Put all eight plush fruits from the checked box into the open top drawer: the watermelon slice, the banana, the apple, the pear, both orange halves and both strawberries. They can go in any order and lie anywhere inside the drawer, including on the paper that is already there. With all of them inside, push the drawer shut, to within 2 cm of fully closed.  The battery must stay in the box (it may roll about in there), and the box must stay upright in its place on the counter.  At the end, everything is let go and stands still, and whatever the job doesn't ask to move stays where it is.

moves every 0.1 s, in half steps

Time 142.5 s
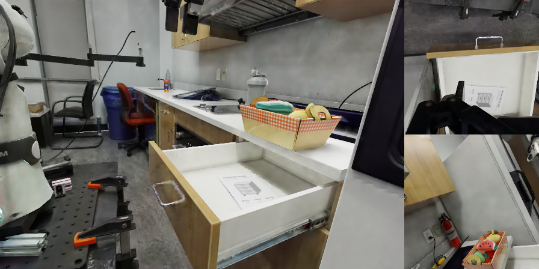C516 R489484343491598518458480588089e376408325

R514504513499500498486
R525508525499502498486
R557520557495502496488
R583528586493504495500
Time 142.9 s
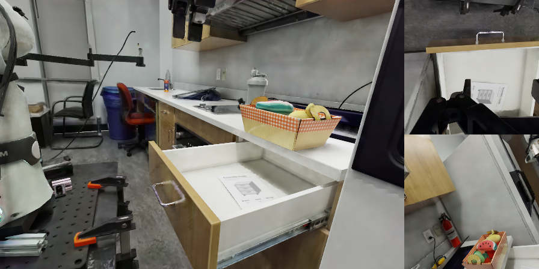C516 R493486347494598517458481589074e380406326

R608536611493506495500
R625540625491506496500
R636540628491508496500
R641540629489508497500
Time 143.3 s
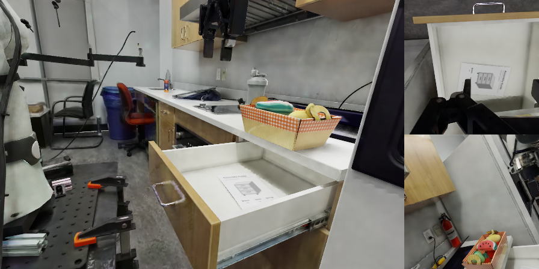C516 R507491362498599514459486590074e392402330

R643540628489508497500
R646540629491508496500
R647542631490508494500
R647542631492508493500
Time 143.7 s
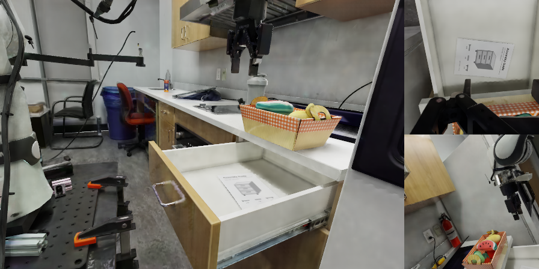C516 R528498383503600508461493592074e416402342

R648542633490508494500
R650542632490508494500
R646540625489508492500
R642538618489508492500
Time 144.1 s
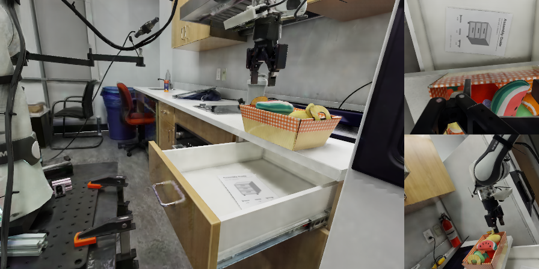C516 R547505402506600505464498593074e435408354

R626534601490508494500
R611528587490506494500
R584518563491506496500
R561510544493504499500
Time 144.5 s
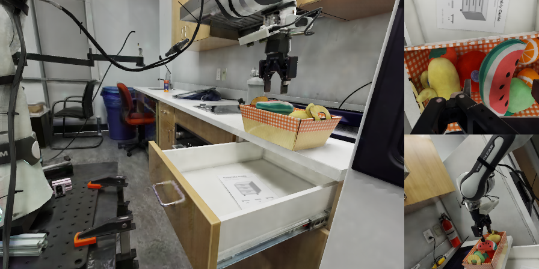C516 R561510414510599502466502594074e448416363

R537500525494504501500
R522494511
R512492505
R505492502
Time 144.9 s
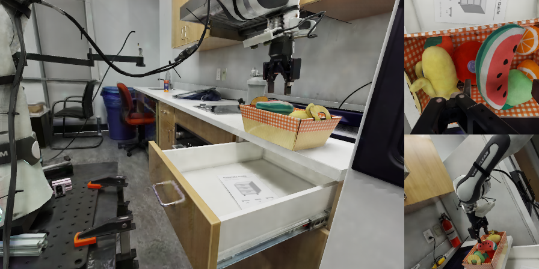C516 R564510417510599501466503594074e451419366

R502494499
hold
hold
hold
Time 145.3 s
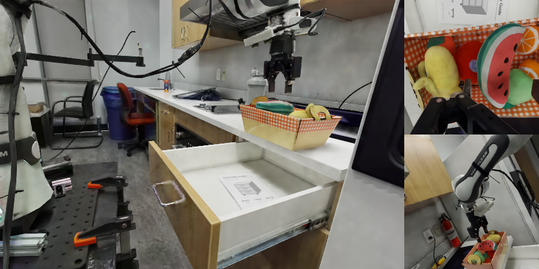C516 R564509417510600499467504594074e452420366

hold
hold
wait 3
R499518498
R497536495
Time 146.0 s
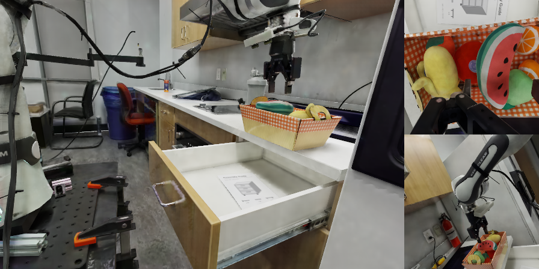C516 R564510417509600499467504594074e452421366

R497554495
R499566494
R503568496
R504564495
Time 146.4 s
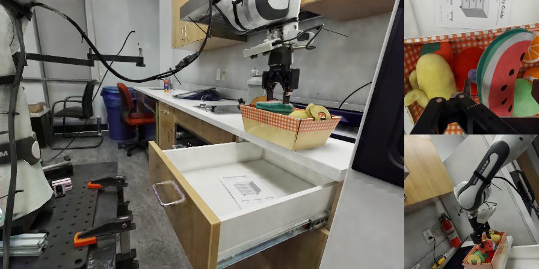C516 R564519416508600498467505594074e454422367

R507554496
R507546496
R504528495
R504516495
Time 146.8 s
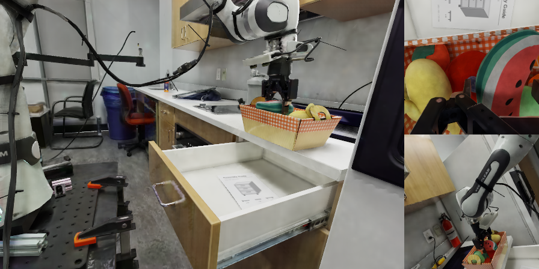C516 R565525417508600498467505594074e456424368

R502504495504500495460
R502496495504500495460
R501496493503500496460
R499498494503500496460
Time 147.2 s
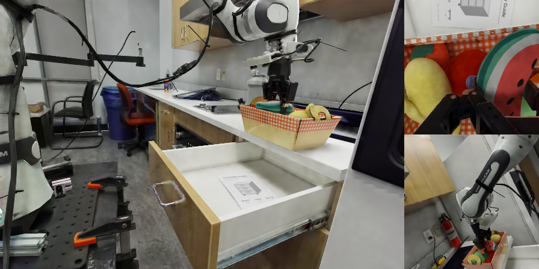C516 R565525417509600498467505594053e456425368

R499498494503500496460
R498498492503500496460
R499498494503500496460
R498498492503500498460
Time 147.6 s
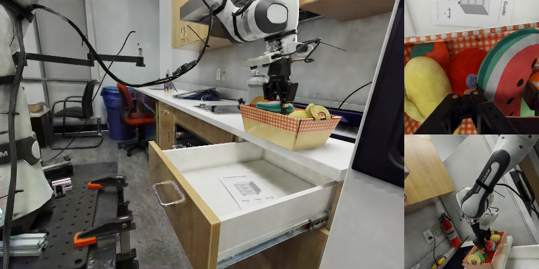C516 R565525417510600499467505594050e456424368

R495498491
R493496492
R494498497
R496498500
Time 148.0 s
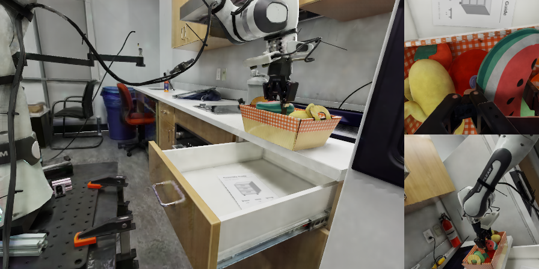C516 R565525415510599499467504594050e455423367

hold
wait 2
R500500504
hold
hold
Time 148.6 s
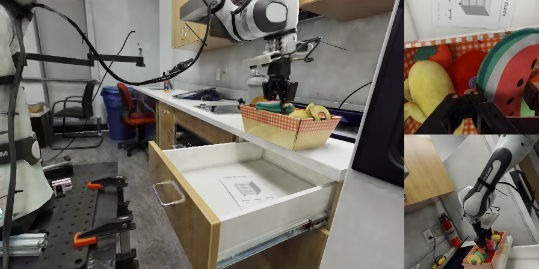C516 R565525416510599499467504594050e455423367

hold
hold
hold
R498482501
R496462500
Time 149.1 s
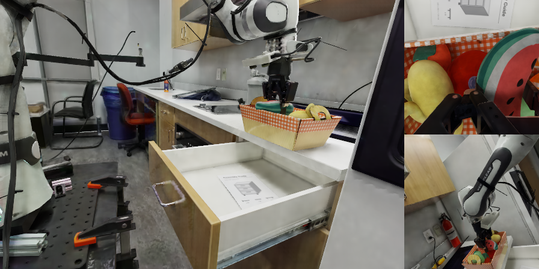C516 R565524416510599500467503594050e454422367

R474430487
R450404473499500498490
R407414444498498497490
R368436416499496494490
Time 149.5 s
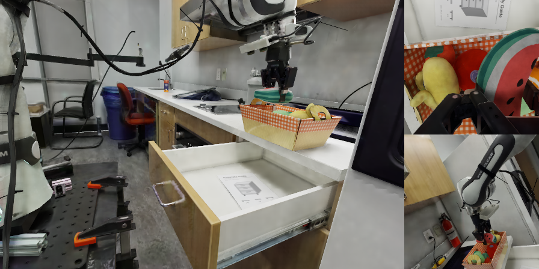C516 R560513413512599501467503594050e447416363

R336468392497494490490
R322490380498494488490
R324522379498492485490
R330546382501492481490
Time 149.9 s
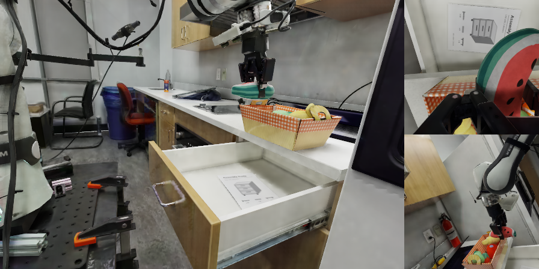C516 R538512399516599501464505593050e429405352

R370590408501494486490
R405624429500496488490
R462652464501498493490
R506670490
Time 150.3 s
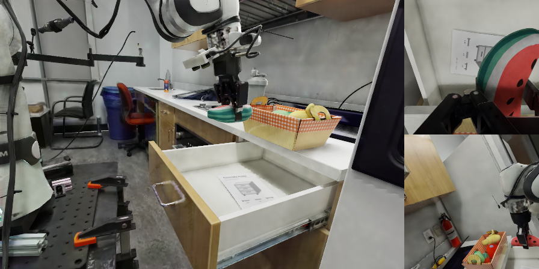C516 R524529390521598503461505592050e422403347

R542680509
R564688519
R572688522
R578680525
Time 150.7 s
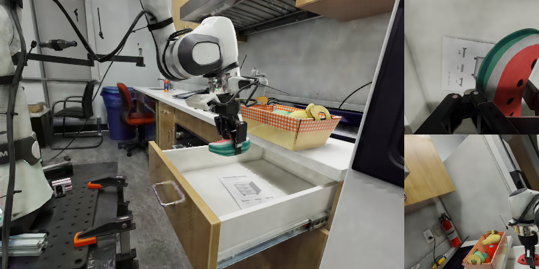C516 R526552391521598504460505591050e438409356

R574656525
R568634524
R558606522
R551586522
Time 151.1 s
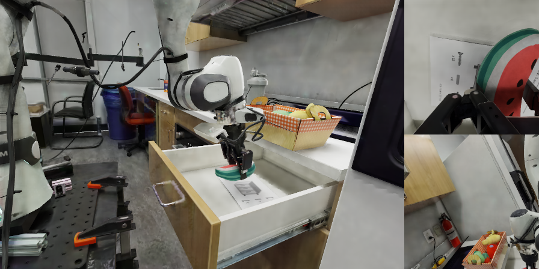C516 R533574393521598502460506591050e456423366

R543568519
R537554516
R528538514
R522524511
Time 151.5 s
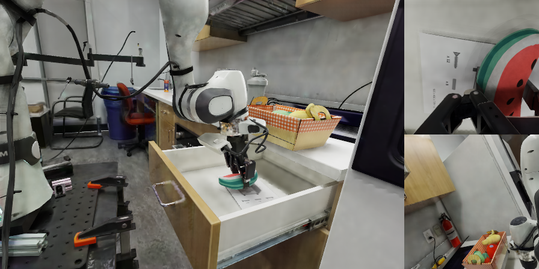C516 R536581395521598502460507591050e460429369

R519514510502506499520
R517510509502506499520
R516508507502506499520
R513508507502504499513
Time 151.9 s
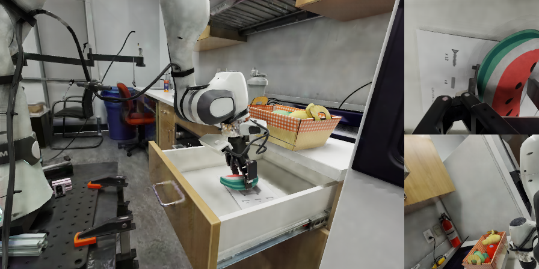C516 R537581395521598502461507592065e461430369

R509508504
R505508502
R503504501
hold
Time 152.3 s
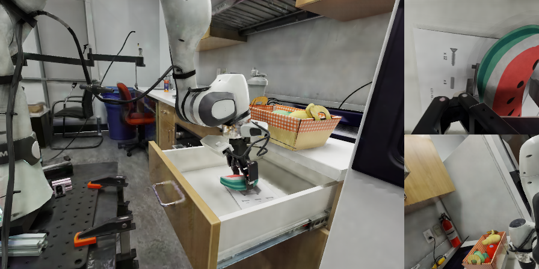C516 R539583396521598502462506592070e462431370

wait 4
R495480498
R490462499
R485414497498502501500
R475370496
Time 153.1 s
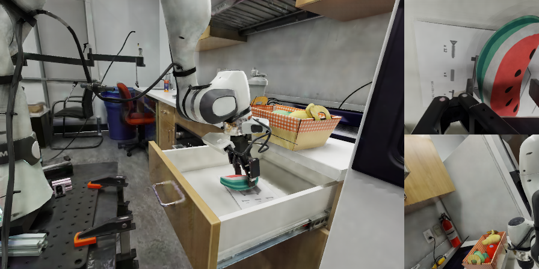C516 R540578397523597503462506593070e460429368

R468328493499506507500
R465300490499510510500
R461288488501514513500
R459290489503514514500
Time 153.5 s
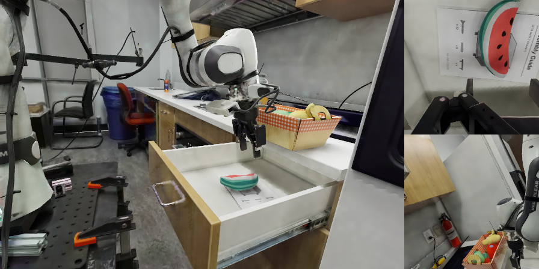C516 R541556397521598502466506594070e449417362

R460296495503516514500
R466304501504516516500
R494320526504518516515
R522334552507518517515
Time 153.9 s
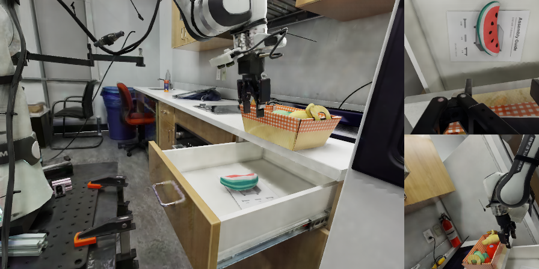C516 R540522397516599502475502597077e433407354

R561378588507516517512
R589416613504516516500
R614464633504514516500
R631500647503514517500
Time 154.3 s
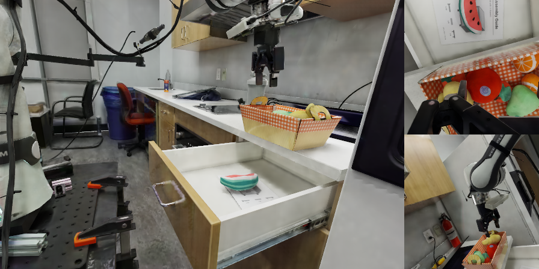C516 R552505410512599504482498598085e439410358

R632528646503512517500
R629540641502512515500
R603560614501508511500
R581570592502504508500
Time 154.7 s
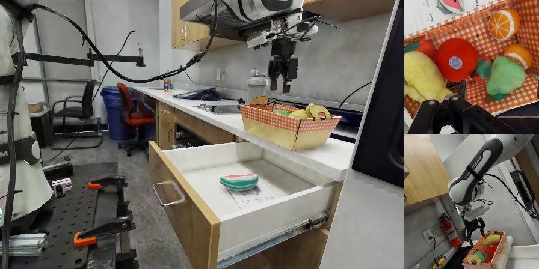C516 R569511426508600504488496599085e457426369

R548564565501500506500
R523552545501500506500
R506528531
R496508525
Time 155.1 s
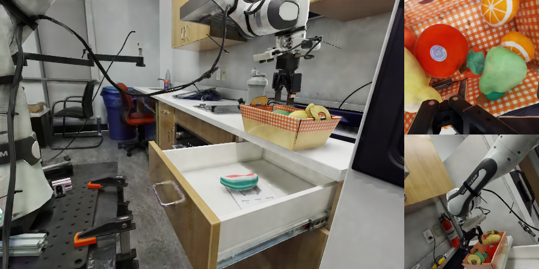C516 R575520430507600504489497599085e464436373

R489496522
R488492520
R488496516
R492502511
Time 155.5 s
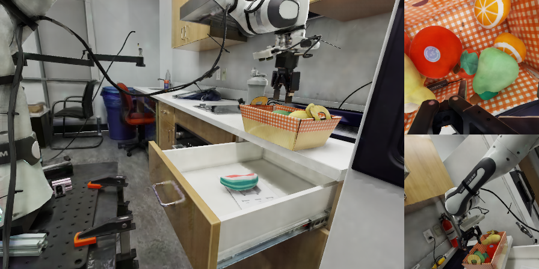C516 R574519432505600505489495599085e464436374

R496506505
R499506498
R502504495
R502500495
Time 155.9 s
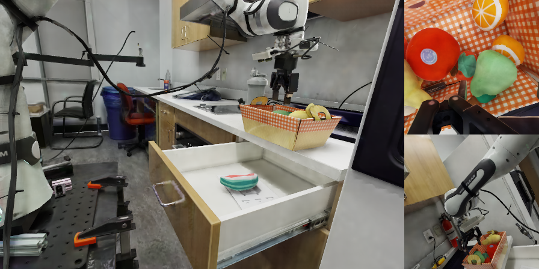C516 R573520433505600505489495599085e464437374

R503498496
hold
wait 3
R500518500
R501536502
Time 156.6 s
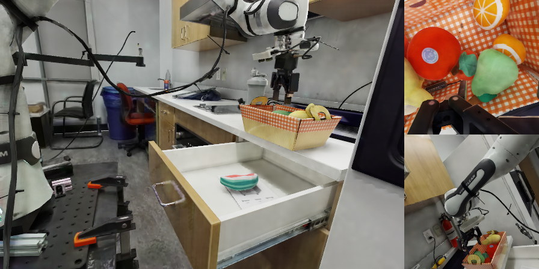C516 R573520433505600505489496599085e465438375

R502552503
R505564504
R507566505
R507564505
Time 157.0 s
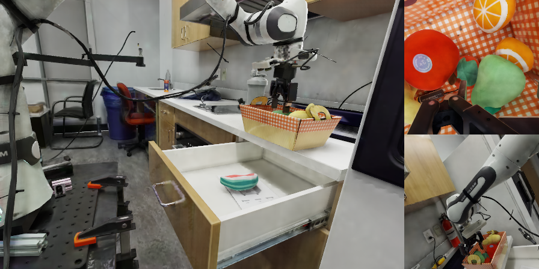C516 R574528433504600504489496599085e466440376

R505554504
R504544503
R504528503
R503514501
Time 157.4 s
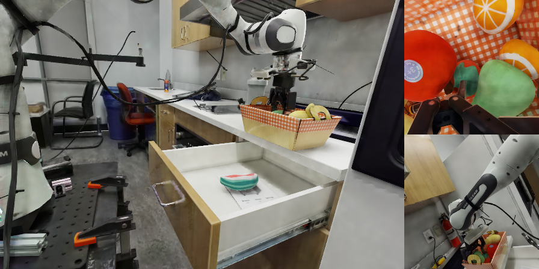C516 R574535433504600504489496599085e467443376

R501504502501498497460
R500496500501498497460
R500496500501498497460
R502496499501498497460
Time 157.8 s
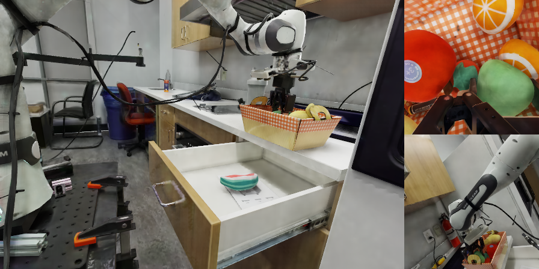C516 R574535434504600504489496599063e467443377

R502498499501500497460
R502498499501500497460
R502498499501500497460
R498482492501500497460
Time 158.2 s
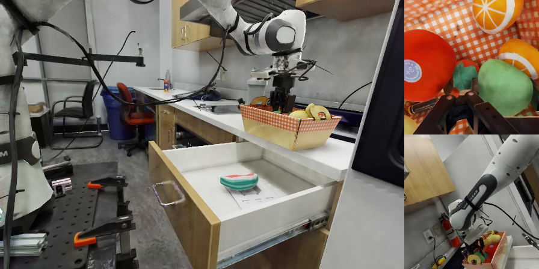C516 R574535434504600504489496599059e467443376

R491466484
R481428467
R468394451
R442368434
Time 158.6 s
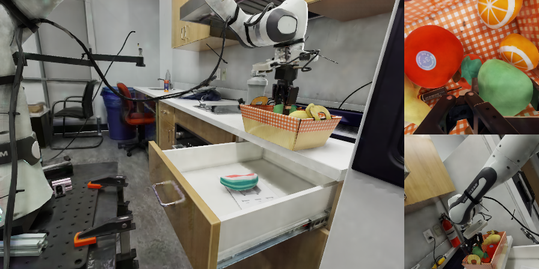C516 R575528432506600504490496599059e466439375

R415356422
R373380420502508499490
R337410422503520496490
R307454430503530494490
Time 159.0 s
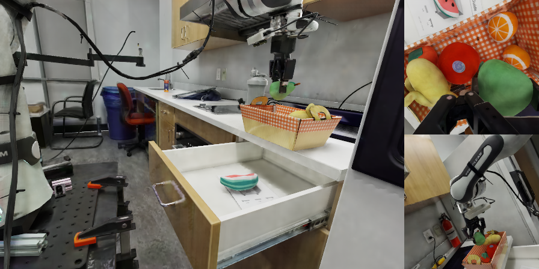C516 R566508423508600506494495600059e454422368

R287484436504534491490
R279510441505538488490
R278522439504542486490
R298552446505542484490
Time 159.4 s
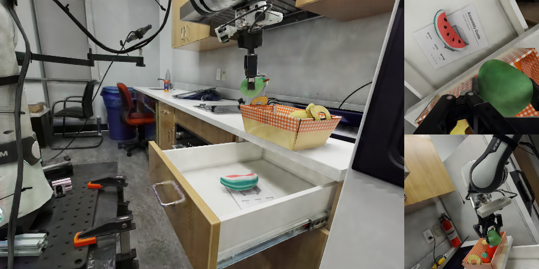C516 R537507416514599506517492598059e431406356

R319574452505540484490
R369614471504526486490
R414642486504514491490
R469660502502506495490
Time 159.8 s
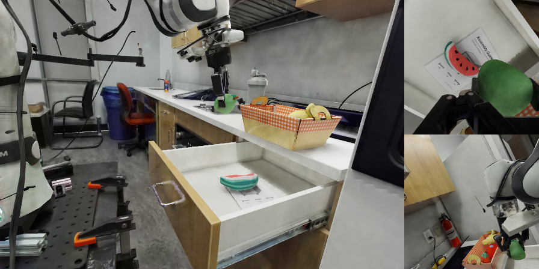C516 R519523412520598506530488595059e422403351

R507670512
R534676524
R551680529
R555672529
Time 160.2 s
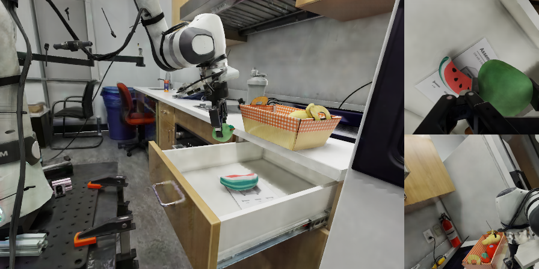C516 R521548414520598506531488594059e435410362

R559660531
R553634530
R548612528
R540590526
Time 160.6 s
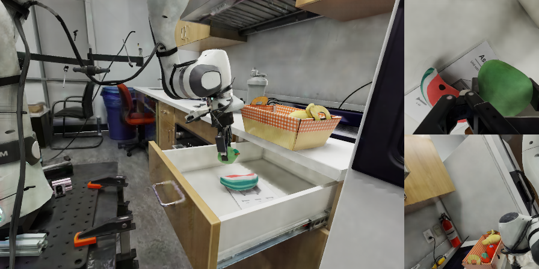C516 R527568417520598505531489595059e449421373

R533574523
R525558520
R521546518
R515530514
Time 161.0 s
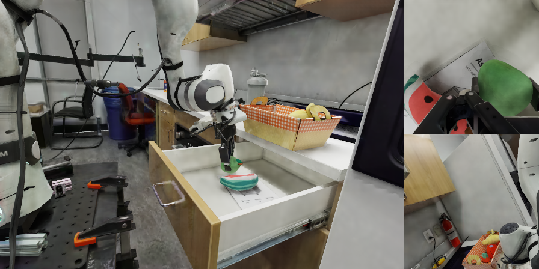C516 R530577418521598504530489595059e455428377

R509516511
R506508510502500499522
R502504508502500499522
R500504509502500499522
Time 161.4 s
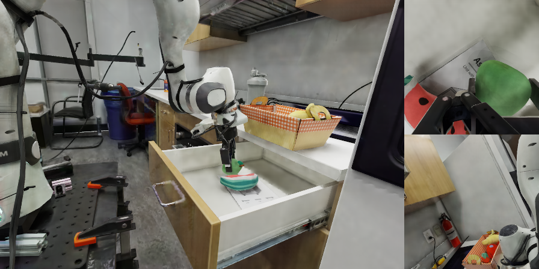C516 R531578419521598504531489595070e456430378

R499504507502500499515
R498504508502498499506
R498504508
R497504506
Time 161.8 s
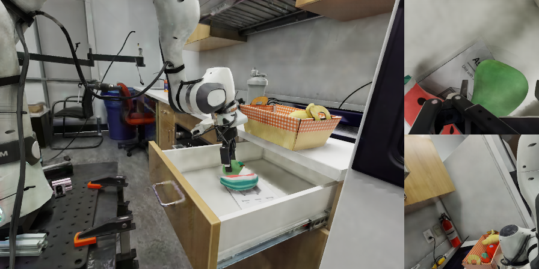C516 R531578419521598505530489595081e456430378

R497504506
R498502505
R497500504
hold
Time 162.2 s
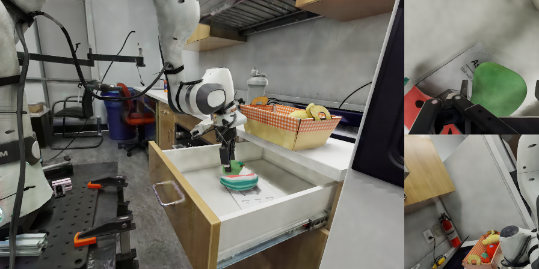C516 R531579420522598505530489595081e456430378

hold
hold
hold
hold
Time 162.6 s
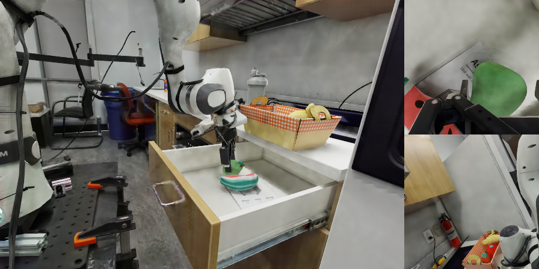C516 R531579419521598505530488595081e456430377

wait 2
R496480500
R492462498
R481414495
R469374490
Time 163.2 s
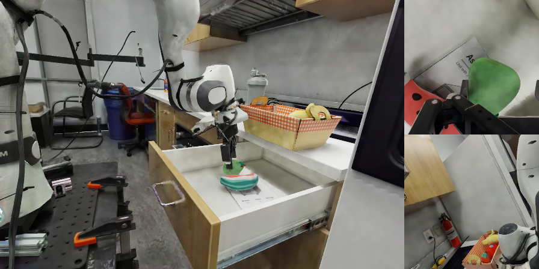C516 R532574421523597506530487595081e454427376

R453332483
R442308478
R441296476491486505500
R441296476487470505500
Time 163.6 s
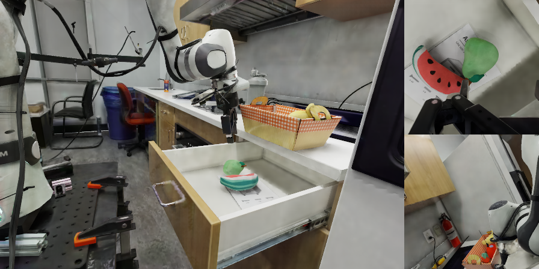C516 R530548420523597506528488595081e441414366

R455302473482456505500
R470310471480448505500
R512344456481448504483
R552374446484452504483
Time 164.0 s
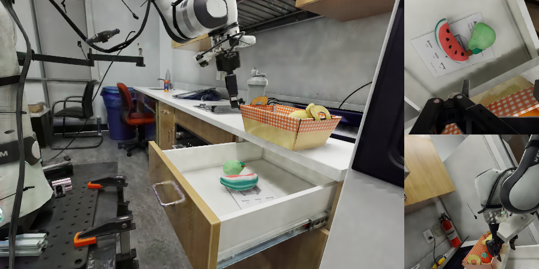C516 R529522418522597503508495600078e428405356

R599426426485460506486
R630468418488466507495
R643498420491470508500
R646514429491472508500
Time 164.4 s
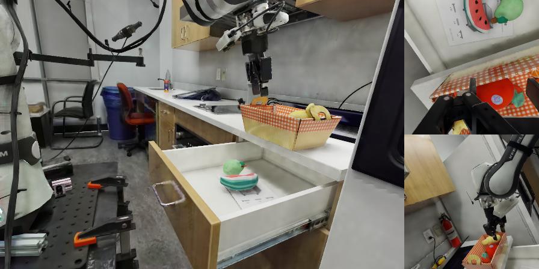C516 R548511402523597500490503599063e432407354

R629518448493476508500
R612516462493478508500
R581512480495484507500
R558508493497486506500
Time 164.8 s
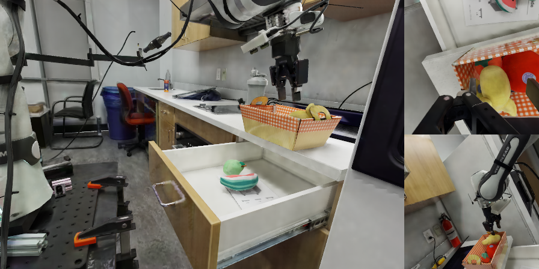C516 R563513394523597497482507598063e443411357

R531504503499490507500
R514502508501492506500
R503500510501494506500
R497500511503494505500
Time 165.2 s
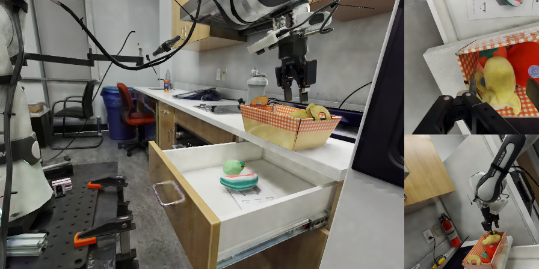C516 R568513393522597497480508598063e446413358

R496502509503494505500
R494502510503496505500
R497502506500496504500
R498502505
